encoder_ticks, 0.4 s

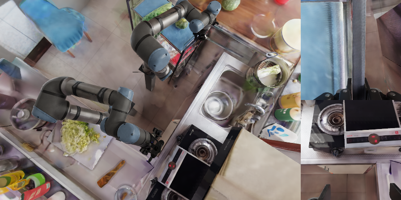R joints -72 -53 -113 -77 82 15, 373 -278 1076, 46 1 -89, 1 -100 -1, 88. L joints -14 -76 -119 -76 90 -3, 219 549 876, 0 -1 -100, 98 -20 0, 19. Camera 281 -199 1888, -9 13 -99, 83 56 0
1230,1440,766,1170,2987,2224,88,1890,1188,691,1188,3073,2014,19

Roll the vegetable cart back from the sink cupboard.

1230,1440,766,1170,2987,2224,88,1954,1225,666,1178,3074,2077,19
